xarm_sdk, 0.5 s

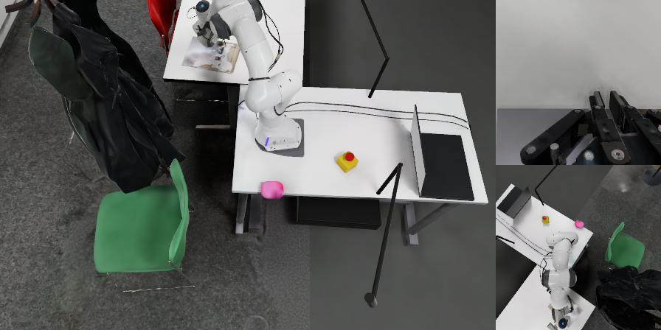R 332 -647 15, -6 -34 -94, -99 17 0, 15. Camera 47 970 1611, 3 -45 -89, -100 -6 0
arm.set_servo_cartesian([331.7, -647.0, 14.5, 179.8, -20.4, -99.6])
arm.set_gripper_position(141)

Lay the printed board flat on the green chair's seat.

arm.set_servo_cartesian([333.4, -612.6, 0.2, 179.7, -20.3, -99.2])
arm.set_gripper_position(135)
